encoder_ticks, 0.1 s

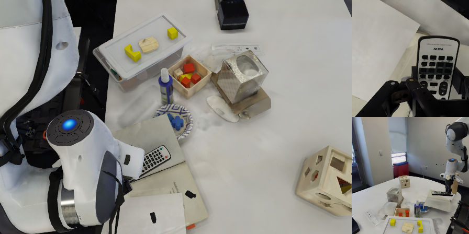R joints -7 47 -39 -120 -123 211 61, 345 -251 134, 0 -3 -100, -50 86 -3, 49. Camera 493 -391 783, 3 44 -90, 100 -8 -1
1965,2585,1610,686,647,4453,2739,49

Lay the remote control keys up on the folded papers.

1820,2639,1716,846,498,4488,2936,9
